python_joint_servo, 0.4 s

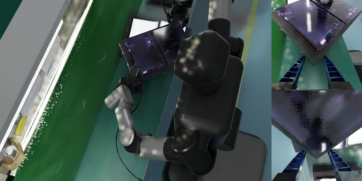R joints -27 -91 70 -66 57 -44 -29, 205 -596 63, -1 6 -100, 100 -6 -1, 68. L joints -56 12 -63 -57 -91 -46 -30, 324 -180 58, -13 -70 -71, -99 10 8, 60. Camera 128 462 1561, 11 -36 -93, -95 -30 0
right.servo_j([-0.463, -1.587, 1.220, -1.156, 0.996, -0.773, -0.499])
right.gripper.move(0.068)
left.servo_j([-0.971, 0.201, -1.094, -0.993, -1.582, -0.808, -0.516])
left.gripper.move(0.060)

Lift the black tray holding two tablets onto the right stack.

right.servo_j([-0.446, -1.601, 1.216, -1.185, 0.978, -0.745, -0.509])
right.gripper.move(0.062)
left.servo_j([-0.964, 0.215, -1.096, -1.009, -1.580, -0.809, -0.515])
left.gripper.move(0.075)
